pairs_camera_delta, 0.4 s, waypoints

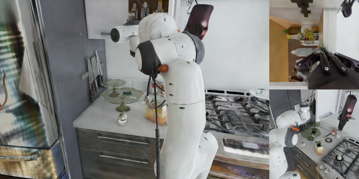R 74 -385 1145, 51 -33 80, -1 92 39, 4. Camera 631, 0 -93 -38

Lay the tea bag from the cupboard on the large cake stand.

position x=-31 y=+10 z=-45 rotation rx=-0.5 ry=-0.1 rz=-0.1 grip=-4
